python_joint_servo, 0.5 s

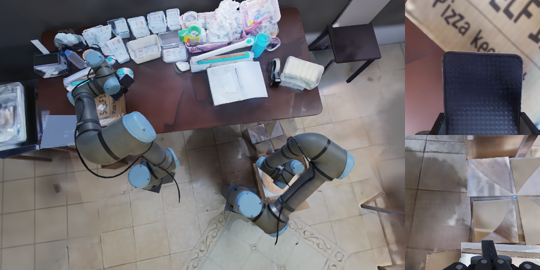R joints -114 -150 -137 29 107 -52, 347 -493 -221, 32 19 -93, 50 -87 0, 0. L joints -44 -101 -108 -61 91 249, 458 564 126, -3 2 -100, 40 92 1, 76. Camera 81 -27 1258, 19 5 -98, 24 -97 0
right.servo_j([-1.983, -2.619, -2.396, 0.508, 1.871, -0.911])
right.gripper.move(0.000)
left.servo_j([-0.770, -1.767, -1.888, -1.063, 1.580, 4.348])
left.gripper.move(0.076)

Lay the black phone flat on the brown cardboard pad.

left.servo_j([-0.496, -1.762, -1.852, -1.101, 1.623, 4.296])
left.gripper.move(0.062)
